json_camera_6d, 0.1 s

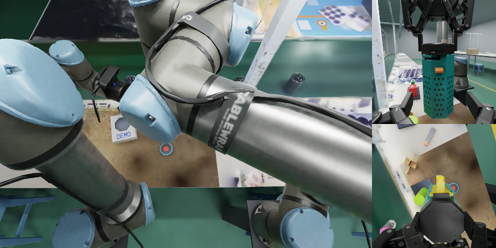R -49 -80 519, 1 41 91, -37 85 -38, 69. L -108 -70 599, 93 34 -16, -37 84 -38, 88. Camera 749, -1 -41 -91
{"right": {"position": [-0.049, -0.080, 0.519], "rotation": [0.930, 0.334, -0.156, -0.368, 0.848, -0.381], "gripper": 0.069}, "left": {"position": [-0.108, -0.070, 0.599], "rotation": [-0.009, -0.416, -0.910, -0.374, 0.845, -0.382], "gripper": 0.088}}

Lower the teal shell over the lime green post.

{"right": {"position": [-0.049, -0.080, 0.519], "rotation": [0.930, 0.333, -0.156, -0.367, 0.849, -0.380], "gripper": 0.029}, "left": {"position": [-0.099, -0.066, 0.597], "rotation": [-0.010, -0.416, -0.909, -0.373, 0.845, -0.383], "gripper": 0.088}}
